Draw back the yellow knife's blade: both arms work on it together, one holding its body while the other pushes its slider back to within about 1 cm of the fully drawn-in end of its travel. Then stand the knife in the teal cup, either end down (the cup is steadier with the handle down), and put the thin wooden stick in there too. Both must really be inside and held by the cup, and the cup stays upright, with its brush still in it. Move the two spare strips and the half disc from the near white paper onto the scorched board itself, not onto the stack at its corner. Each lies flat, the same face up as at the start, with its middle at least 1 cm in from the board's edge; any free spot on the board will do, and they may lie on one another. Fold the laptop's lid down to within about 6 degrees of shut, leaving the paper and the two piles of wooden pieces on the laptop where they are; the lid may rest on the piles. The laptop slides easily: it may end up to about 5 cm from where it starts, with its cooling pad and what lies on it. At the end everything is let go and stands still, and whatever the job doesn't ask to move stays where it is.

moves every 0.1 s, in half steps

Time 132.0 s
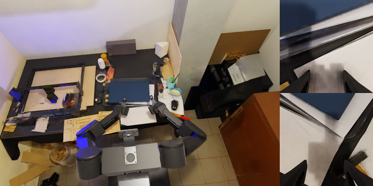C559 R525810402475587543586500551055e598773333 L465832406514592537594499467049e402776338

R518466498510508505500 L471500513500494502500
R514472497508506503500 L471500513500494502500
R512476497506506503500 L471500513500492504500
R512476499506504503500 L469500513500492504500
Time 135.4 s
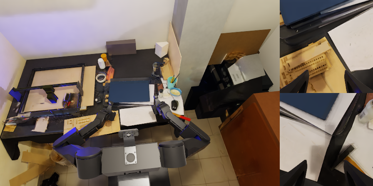C559 R530804401476583550590500543055e602772328 L443805387519586548593501462054e373764318

L490474499
L493480505
L495480506
L493480505
L493480505
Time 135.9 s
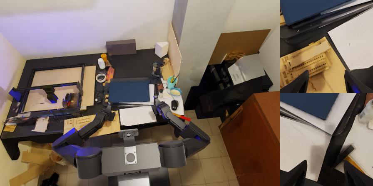C559 R530804401476583550590500543055e602772328 L443804387520585549593500462054e372764317

L494484503
L496490504
L500494504
L498496504
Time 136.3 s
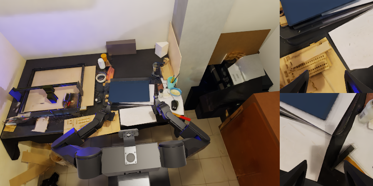C559 R530804401476583550590500543055e602772328 L442803387520585549593500462054e372764317

L498496504
L498496502
hold
hold
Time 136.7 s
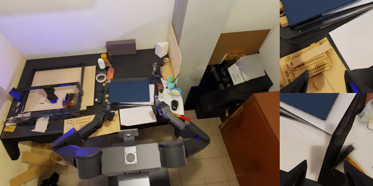C559 R530804401476583550590500543055e602772328 L442803387520585549593500463054e372763317

hold
hold
hold
hold
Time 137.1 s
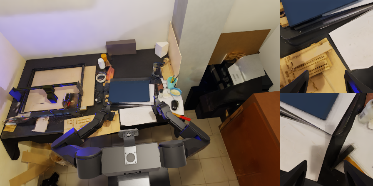C559 R530804401476583550590500543055e602772328 L442802387520585550593500463054e372763317

hold
hold
hold
hold
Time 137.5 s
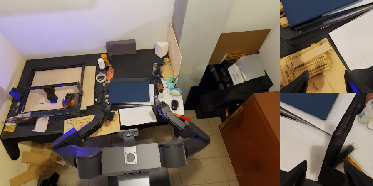C559 R530804401476583550590500543055e602772328 L442802387520585550593500463054e372763317

done
